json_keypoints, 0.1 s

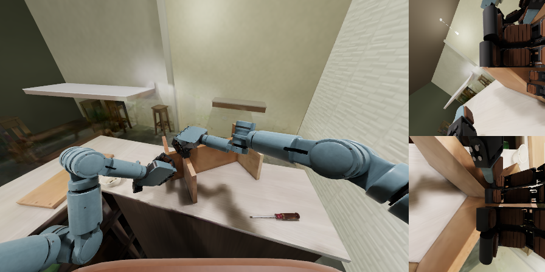R 538 102 175, 0 2 -100, -85 -53 -1, 0, tips -73 -89 89, -67 -95 101, -41 -92 86, -14 -82 62, 5 -92 53. L 490 233 165, 82 54 18, 55 -70 -46, 128, tips -80 53 119, -109 195 101, -85 209 95, -12 82 60, 8 92 53. Base. Camera 50 1 561, 86 0 -50, 0 -100 0
{"right": {"points": [537.9, 100.0, 295.1, 546.9, 107.3, 175.3, 529.9, 96.7, 175.0], "thumb": [-72.6, -89.3, 88.8], "index": [-67.5, -95.4, 100.7], "middle": [-40.8, -91.8, 86.4], "ring": [-14.1, -81.7, 62.2], "little": [5.5, -92.1, 53.4]}, "left": {"points": [391.4, 169.2, 143.4, 531.3, 182.0, 131.1, 449.5, 284.9, 199.2], "thumb": [-80.0, 52.8, 119.2], "index": [-109.1, 194.5, 100.7], "middle": [-85.3, 209.0, 94.9], "ring": [-12.1, 82.0, 59.7], "little": [8.3, 91.7, 53.2]}, "base": [0.0, 0.0, 0.000]}

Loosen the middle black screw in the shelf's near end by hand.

{"right": {"points": [538.5, 100.5, 293.3, 547.3, 105.9, 173.3, 530.4, 95.3, 173.2], "thumb": [-72.2, -88.8, 89.5], "index": [-67.8, -96.2, 101.3], "middle": [-40.8, -91.6, 86.2], "ring": [-14.1, -81.4, 61.6], "little": [5.5, -91.8, 52.7]}, "left": {"points": [392.0, 168.5, 144.0, 532.5, 180.6, 131.3, 449.6, 285.0, 200.1], "index": [-109.0, 194.4, 100.7], "middle": [-85.2, 208.9, 95.0], "ring": [-12.1, 82.1, 60.0], "little": [8.3, 91.5, 52.8]}}
